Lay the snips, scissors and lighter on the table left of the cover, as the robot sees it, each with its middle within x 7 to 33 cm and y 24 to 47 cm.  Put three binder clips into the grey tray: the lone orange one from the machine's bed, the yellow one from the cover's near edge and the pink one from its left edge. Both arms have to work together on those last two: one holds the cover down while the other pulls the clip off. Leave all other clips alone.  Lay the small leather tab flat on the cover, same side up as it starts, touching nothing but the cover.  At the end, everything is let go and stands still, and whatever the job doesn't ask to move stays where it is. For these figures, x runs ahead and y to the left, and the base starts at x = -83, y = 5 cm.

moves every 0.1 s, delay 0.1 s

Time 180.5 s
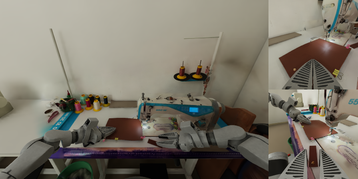C527 R533635362420548536541501591040e610585244 L465638381567547557565499424000e392579250 E500527

R495500501 L499505498
R497499502 L499505498
L499505498
L499505498
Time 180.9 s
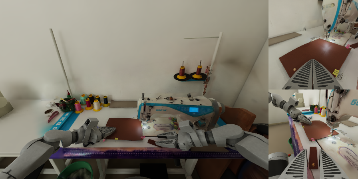C527 R532635362419548534540501592040e610586245 L465638381567547557565499424000e392579250 E500527

L499505498
L499505498
L499505498
L499505498
L499505498
L499505498
L499505498
L499505498
L499505498
L499505498
L499505498
R498506501 L499505498
R496511502 L499505498
R498507503 L499505498
R499504503 L499505498
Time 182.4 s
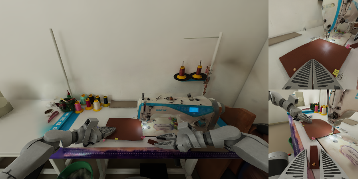C527 R531638363420549534540501592040e609587245 L465638381567547557565499424000e392579250 E500527

R498505502 L499505498
R498506502 L499505498
R498505503 L499505498
R499503502 L499505498
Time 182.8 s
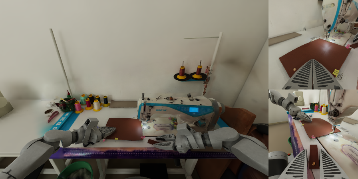C527 R530641363420549534540501592040e608587246 L465638381567547557565499424000e392579250 E500527

R499502502 L499505498
R499502501 L499505498
R500502501 L499505498
R500502501 L499505498
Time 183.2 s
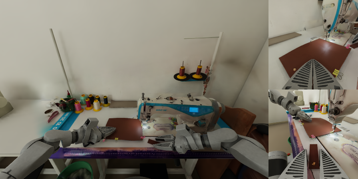C527 R529642363419548534540501592040e607588246 L465638381567547557565499424000e392579250 E500527

R500502501 L499505498
R500502500 L499505498
R501502500 L499505498
R501502500500500500495 L499505498
R501502500500500500495 L499505498
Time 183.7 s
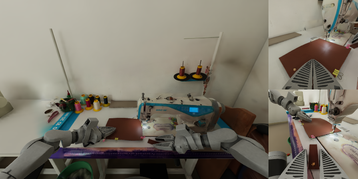C527 R529642364419548535540501592039e607588246 L465638381567547557565499424000e392579250 E500527

R501502499500500500494 L499505498
R500502499500500500494 L499505498
R500502499500500500494 L499505498
R501502499500500500494 L499505498
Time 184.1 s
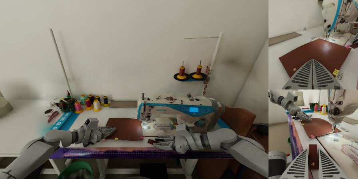C527 R529642364419548535540501592030e607588246 L465638381567547557565499424000e392579250 E500527

R501502499500500500494 L499505498
R501502500500500500494 L499505498
R501502500500500500494 L499505498
R501502500499500500495 L499505498
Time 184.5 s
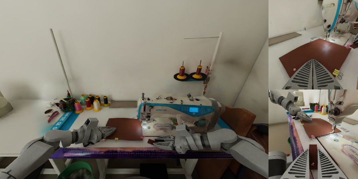C527 R529642364419548535539500592024e607588246 L465638381567547557565499424000e392579250 E500527

R501502500499500500495 L499505498
R502496500499500500507 L499505498
R502490499 L499505498
R501489499 L499505498
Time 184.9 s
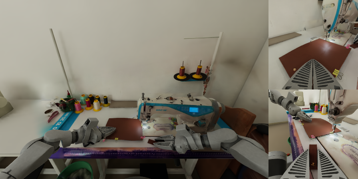C527 R530640364419548535540501592024e607588246 L465638381567547557565499424000e392579250 E500527

R503490497 L499505498
R507488496 L499505498
R508487495 L499505498
R504493495 L499505498
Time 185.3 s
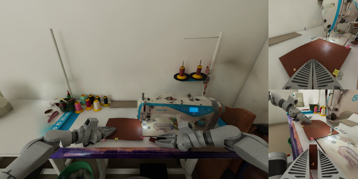C527 R532636363419548535540500592024e609586245 L465638381567547557565499424000e392579250 E500527

R501498496 L499505498
R500499498 L499505498
R500498499 L499505498
R500498499 L499505498
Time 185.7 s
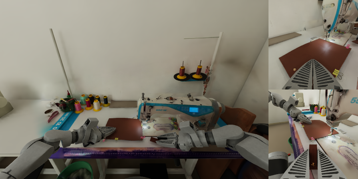C527 R532636362419548534540501592024e610586245 L465638381567547557565499424000e392579250 E500527

R500498499 L499505498
L499505498
L499505498
L499505498
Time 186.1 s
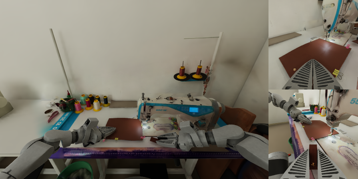C527 R532635362419548534539501592024e610586244 L465638381567547557565499424000e392579250 E500527

L499505498
L499505498
L499505498
L499505498
L499505498
R494499503500502500500 L499505498
R489498506500504499500 L499505498
R486499507500506500500 L499505498
R485500506500506500500 L499505498
R485501505500505500500 L499505498
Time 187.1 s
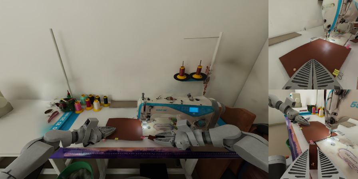C527 R528634365422548540546501589024e608587244 L465638381567547557565499424000e392579250 E500527

R486501506500505500500 L499505498
R490501505500504500500 L499505498
R490500506500504500500 L499505498
R489500508500505499500 L499505498
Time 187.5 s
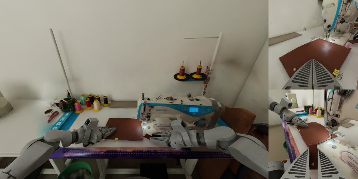C527 R524634366424548544551501586024e605589243 L465638381567547557565499424000e392579250 E500527

R487499509500506499500 L499505498
R486498509501506500500 L499505498
R486498508501505500500 L499505498
R486499508500505500500 L499505498
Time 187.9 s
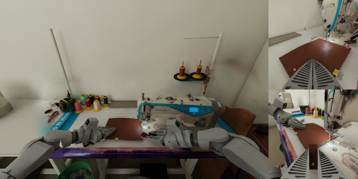C527 R519633368428548550557501582024e602592242 L465638381567547557565499424000e392579250 E500527

R490498508500504500500 L499505498
R491498508501504500500 L499505498
R489498509501505499500 L499505498
R486498509500506499500 L499505498
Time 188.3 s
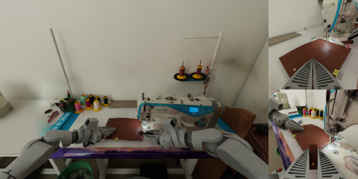C527 R514633371431548554562501578024e597595243 L465638381567547557565499424000e392579250 E500527

R487497510501506500500 L499505498
R487497510501506500500 L499505498
R487497509501506500500 L499505498
R490496508501504500500 L499505498
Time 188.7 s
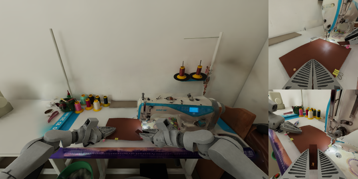C527 R509633373436548559568501573024e592598243 L465638381567547557565499424000e392579250 E500527

R490497508500504500500 L499505498
R489498509500505499500 L499505498
R487497510501506500500 L499505498
R487496510501506500500 L499505498
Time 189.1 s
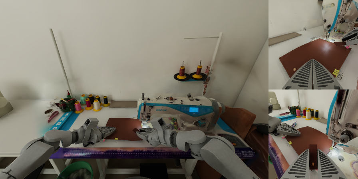C527 R505632375440549563573501569024e585600244 L465638381567547557565499424000e392579250 E500527

R486497509501505500500 L499505498
R486496510501505500500 L500505498
R491497509501505500500 L499505498
R491497509500505500500 L499505498
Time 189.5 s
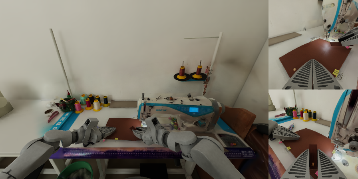C527 R501632378444548567577501563024e578602245 L465638381567547557565499424000e392579250 E500527

R489498509500505500500 L499505498
R487497510501505500500 L499505498
R487498510501506499500 L499505498
R487498510500506500500 L499505498
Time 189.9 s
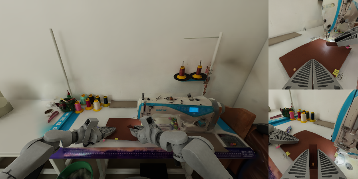C527 R496631380449548571582501558024e571604246 L465638381567547557565499424000e392579250 E500527

R487498510500505500500 L499505498
R493499508501503500500 L499505498
R493501508501503500500 L499505498
R492503510501505500500 L499505498
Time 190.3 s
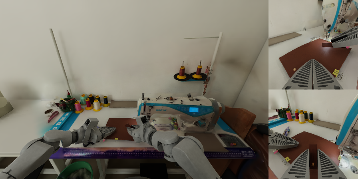C527 R492632382453549574585501553024e563604246 L465638381567547557565499424000e392579250 E500527

R488504510501505500500 L499505498
R489503511501505500500 L499505498
R492505509501503500500 L499505498
R495507507 L499505498
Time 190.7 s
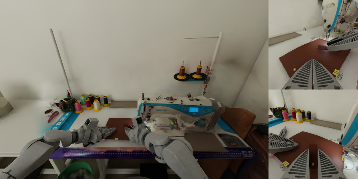C527 R489635384457549576587501549024e559604246 L465638381567547557565499424000e392579250 E500527

R498509505501502500500 L499505498
R498505504 L499505498
R499506502 L499505498
R500507502 L499505498
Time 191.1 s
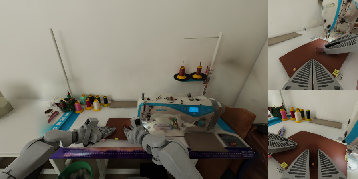C527 R488638386458548577588501548024e557604246 L465638381567547557565499424000e392579250 E500527

R500507501 L499505498
R500503501 L499505498
R499501501 L499505498
R499500500500500499518 L499505498
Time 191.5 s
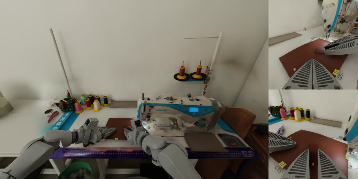C527 R488640386458548577588501547024e557604245 L465638381567547557565499424000e392579250 E500527

R499500500500500499518 L499505498
R500500501500500499512 L499505498
R500499502 L499505498
L499505498
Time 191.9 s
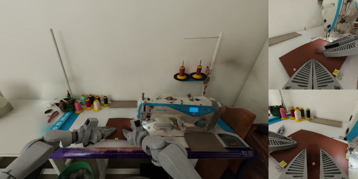C527 R488640386458549577588501548041e557604246 L465638381567547557565499424000e392579250 E500527

L499505498
L499505498
R500495500 L499505498
R500489500 L499505498
R500484501 L499505498
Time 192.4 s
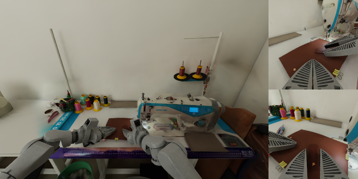C527 R488638385458549577588500548041e557604246 L465638381567547557565499424000e392579250 E500527

R501483501 L499505498
R501483502 L499505498
R500490501 L499505498
R500496501 L499505498
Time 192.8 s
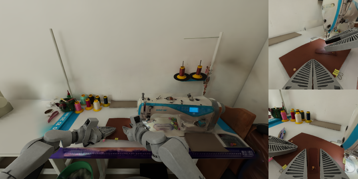C527 R488632386459549577588500548041e556604247 L465638381567547557565499424000e392579250 E500527

L499505498
L499505498
L499505498
L499505498
L499505498
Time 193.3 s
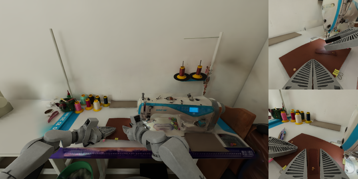C527 R488632386458549577588500547041e555604247 L465638381567547557565499424000e392579250 E500527

L499505498
L499505498
L499505498
L499505498
L499505498
L499505498
R497500495500501500495 L499505498
R494500490500502500495 L499505498
R490503485499502500494 L499505498
R491504485499502500494 L499505498
R491503485499502500495 L499505498
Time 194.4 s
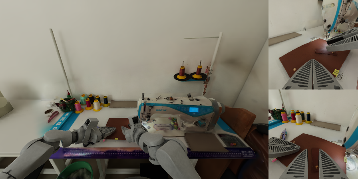C527 R486632382461549578589501545031e553604244 L465638381567547557565499424000e392579250 E500527

R492503485499502500500 L499505498
R494502490 L499505498
R494503490500502499500 L499505498
R493502488500503499500 L499505498
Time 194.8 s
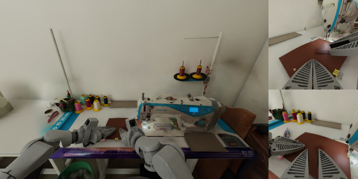C527 R484632377463549579591500542030e550603240 L465638381567547557565499424000e392579250 E500527

R491502485 L499505498
R492501487499502500500 L499505498
R492501488500503500500 L499505498
R492501488 L499505498
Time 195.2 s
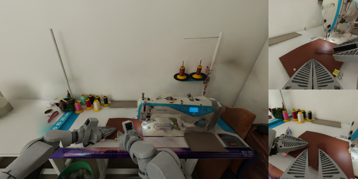C527 R481632372466550580592500539030e547602235 L465638381567547557565499424000e392579250 E500527

R493502489499502500500 L499505498
R495501491 L499505498
R494501491499502500500 L499505498
R496502491 L499505498
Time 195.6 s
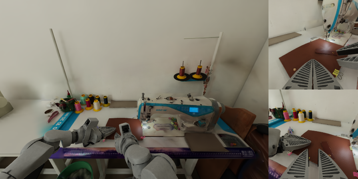C527 R479632369468550580593501537030e545601232 L465638381567547557565499424000e392579250 E500527

R495502491 L499505498
R496502493 L499505498
R496500494500501500500 L499505498
R497500495 L499505498
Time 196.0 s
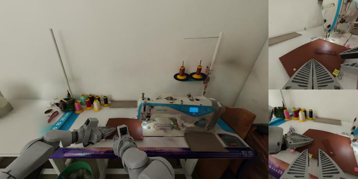C527 R477633366469551580593501536030e544601230 L465638381567547557565499424000e392579250 E500527

R496500495500501500500 L499505498
R497501495 L499505498
R496501495500501500500 L499505498
R497501496 L499505498
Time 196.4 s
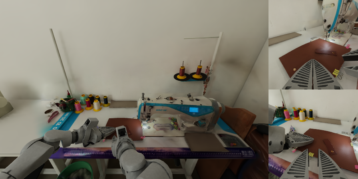C527 R476633364470551580594501535030e542600228 L465638381567547557565499424000e392579250 E500527

R496500495500501500500 L499505498
R497500495 L499505498
R496500495500501500500 L499505498
R497500496 L499505498
